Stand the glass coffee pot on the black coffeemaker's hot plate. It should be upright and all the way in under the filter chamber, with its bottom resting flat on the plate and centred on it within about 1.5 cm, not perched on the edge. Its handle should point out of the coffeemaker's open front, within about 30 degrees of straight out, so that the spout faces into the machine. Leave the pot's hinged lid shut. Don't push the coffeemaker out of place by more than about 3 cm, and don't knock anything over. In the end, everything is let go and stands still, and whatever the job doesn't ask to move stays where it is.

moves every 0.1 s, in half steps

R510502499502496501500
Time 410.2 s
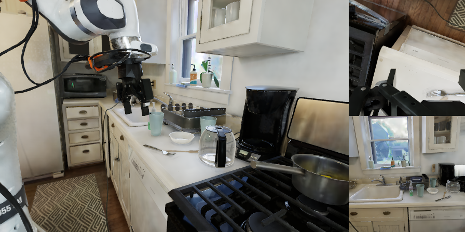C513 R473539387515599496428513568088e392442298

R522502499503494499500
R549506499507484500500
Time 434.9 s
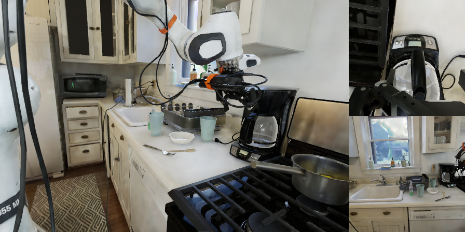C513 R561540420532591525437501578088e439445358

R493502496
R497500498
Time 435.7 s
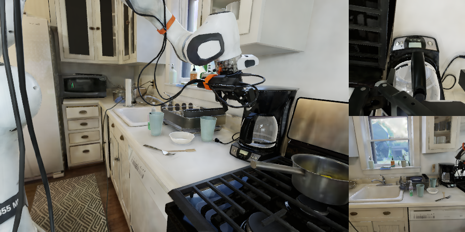C513 R561541419533591525438501579088e438444358

hold
hold
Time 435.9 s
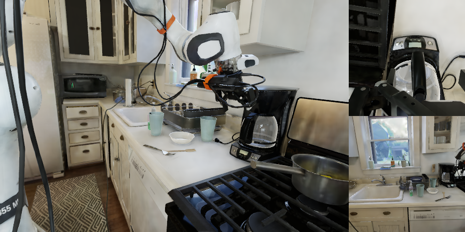C513 R561540419533591525438501579088e438444358

hold
hold
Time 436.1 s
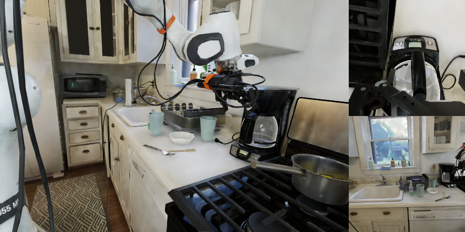C513 R561540419533591525438501579088e438444358

hold
hold
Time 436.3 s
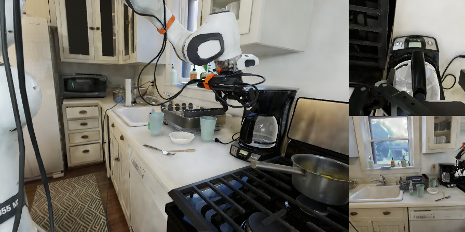C513 R561540419533591525438501579088e438444358

hold
hold
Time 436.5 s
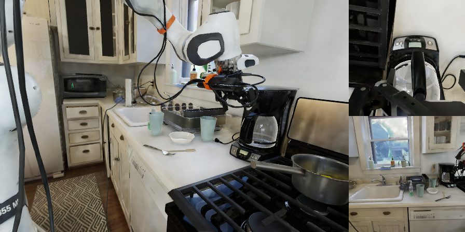C513 R561540419533591525438501579088e438444358

hold
hold
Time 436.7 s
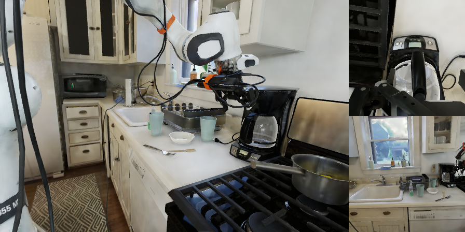C513 R561540419533591525438501579088e438444358

done
